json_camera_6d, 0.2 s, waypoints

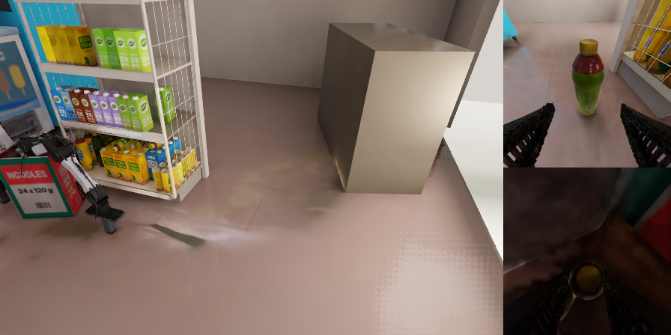R -1339 4 1783, -64 39 66, 48 -47 74, 49. L -1378 -117 2082, 51 -9 86, 84 29 -47, 94. Camera 1074, 0 -85 -53
{"right": {"position": [-1.339, 0.004, 1.783], "rotation": [-0.598, -0.794, -0.112, 0.481, -0.467, 0.743], "gripper": 0.049}, "left": {"position": [-1.378, -0.117, 2.082], "rotation": [0.208, -0.952, -0.224, 0.835, 0.292, -0.467], "gripper": 0.094}}

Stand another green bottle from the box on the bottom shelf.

{"right": {"position": [-1.338, 0.005, 1.784], "rotation": [-0.598, -0.794, -0.111, 0.481, -0.466, 0.742], "gripper": 0.044}, "left": {"position": [-1.378, -0.117, 2.082], "rotation": [0.208, -0.952, -0.223, 0.835, 0.292, -0.467], "gripper": 0.094}}
